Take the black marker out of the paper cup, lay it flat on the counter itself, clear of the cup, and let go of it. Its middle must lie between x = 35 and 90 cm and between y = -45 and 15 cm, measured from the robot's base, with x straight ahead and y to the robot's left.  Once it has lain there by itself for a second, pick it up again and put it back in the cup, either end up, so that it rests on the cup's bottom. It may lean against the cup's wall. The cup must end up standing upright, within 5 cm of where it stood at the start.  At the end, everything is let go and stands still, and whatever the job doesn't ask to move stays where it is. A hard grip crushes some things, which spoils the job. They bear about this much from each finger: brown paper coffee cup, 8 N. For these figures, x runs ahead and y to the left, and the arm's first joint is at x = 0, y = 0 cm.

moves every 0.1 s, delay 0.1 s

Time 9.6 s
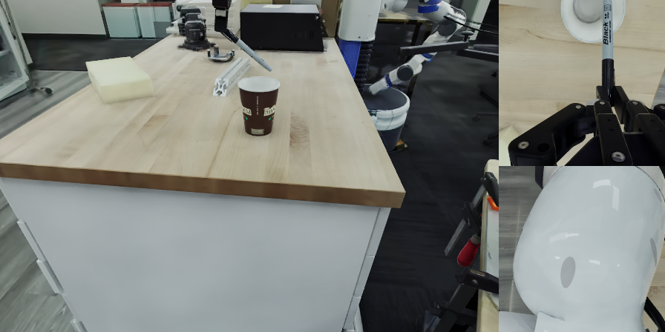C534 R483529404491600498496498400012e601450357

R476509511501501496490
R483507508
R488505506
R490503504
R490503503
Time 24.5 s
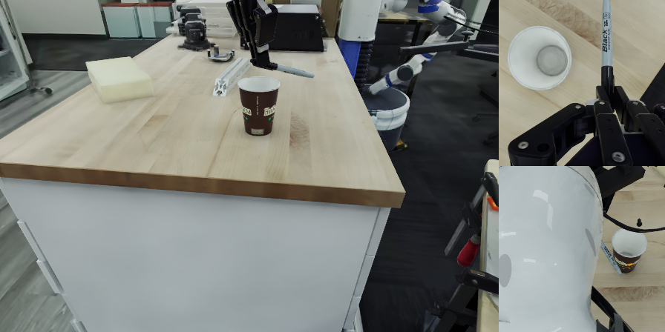C534 R502537384521597510542501409013e603447349

R476483517489497521490
R480485513491497518490
R483483515492498518490
R484483513492498517490
R484483511493498516490
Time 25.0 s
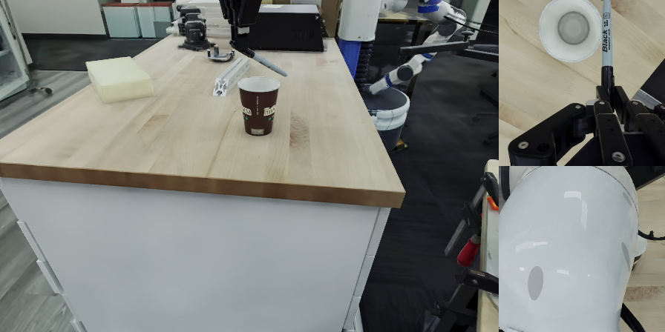C534 R492533391499600498542499409013e605447353

R488484510494498514490
R490485508495498513490
R491486506495498511490
R493487505496498510490
R494488505497498509490
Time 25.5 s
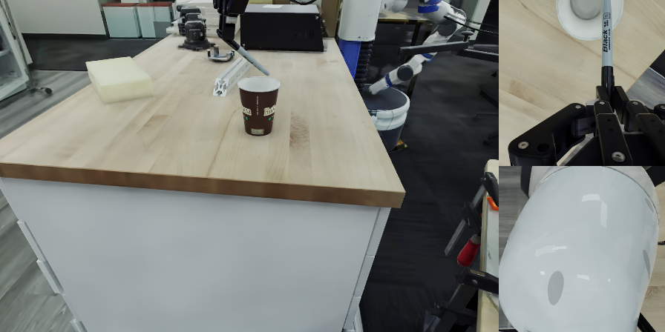C534 R487530395487599492542498409013e606446354

R494488505497498509490
R494489505497498509489
R494489505497498509490
R497490504498498507490
R499492503499498505490
